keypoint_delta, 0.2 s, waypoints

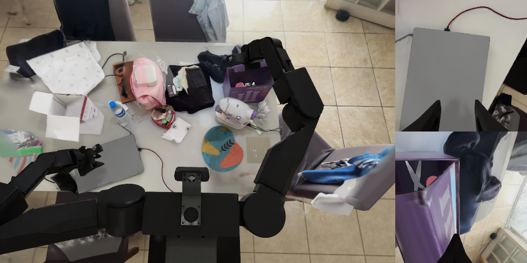R 219 889 636, -4 93 38, -12 -38 92, 0. L -410 962 199, 38 90 20, 48 -1 -88, 34. Camera 1172, 0 95 32, 100 0 0

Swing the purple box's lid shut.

R505533468499504485499506486 L500499500502501496497501504
